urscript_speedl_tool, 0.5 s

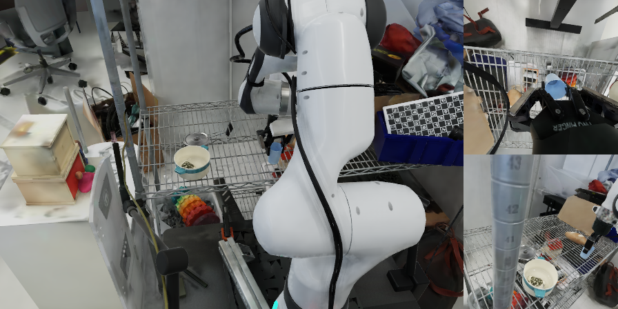R 151 789 957, -2 100 2, -96 -1 -27, 48. Camera 858, 0 64 76, 100 0 0

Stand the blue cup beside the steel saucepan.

speedl(in_tool([-0.195, 0.135, 0.002, 0.00, 0.01, 0.03]), a=5)
rq_move(231)
